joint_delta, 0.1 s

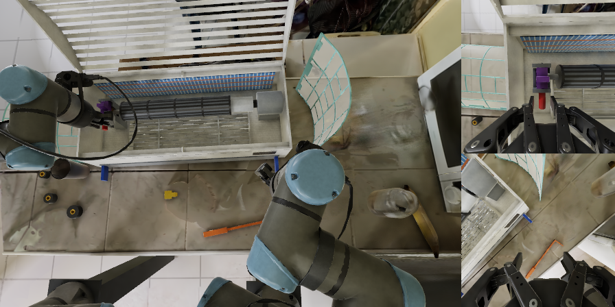R joints 65 -113 129 -104 -89 17, 337 -310 194, 0 0 -100, -68 -74 0, 87. L joints -87 -102 -110 -53 91 0, 547 203 122, 10 1 -100, 4 -100 -1, 40. Camera 295 -217 852, 21 4 -98, 0 -100 -5

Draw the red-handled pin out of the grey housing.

R500500500500500500501 L500500500500500500460
